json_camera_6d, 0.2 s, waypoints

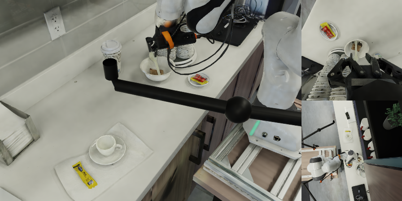R 45 -191 1064, -5 49 87, -96 22 -19, 56. Camera 729, -2 -74 -68
{"arm": {"position": [0.045, -0.191, 1.064], "rotation": [0.285, 0.842, -0.458, -0.957, 0.223, -0.186], "gripper": 0.056}}

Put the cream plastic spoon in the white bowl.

{"done": true}
